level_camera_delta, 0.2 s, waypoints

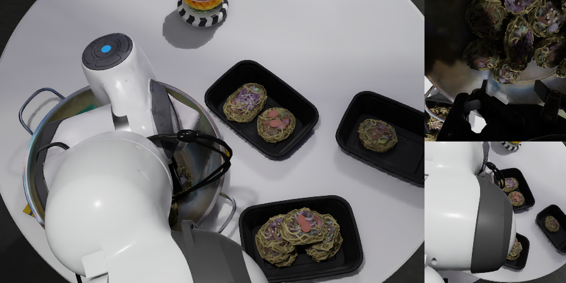R -72 1042 499, 18 98 -2, -29 8 95, 87. Camera 1105, 0 88 47, 100 0 0

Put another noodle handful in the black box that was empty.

R504516499501500499499
